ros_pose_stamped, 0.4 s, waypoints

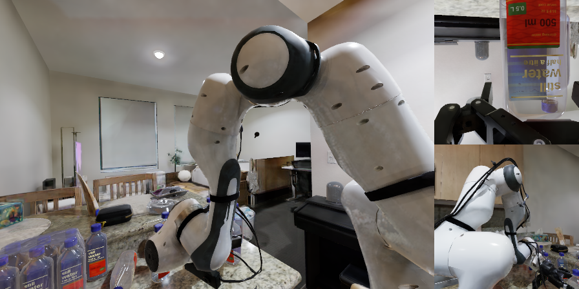R 463 -94 111, 11 -96 -25, 99 11 1, 88. Camera 26 404 455, 71 -71 0, -71 -71 -3
pose: {position: {x: 0.4626, y: -0.0939, z: 0.1106}, orientation: {x: 0.528, y: 0.588, z: -0.407, w: 0.458}}
gripper: {position: 0.0876}

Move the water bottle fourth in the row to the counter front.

pose: {position: {x: 0.4690, y: -0.1075, z: 0.1782}, orientation: {x: 0.502, y: 0.684, z: -0.353, w: 0.394}}
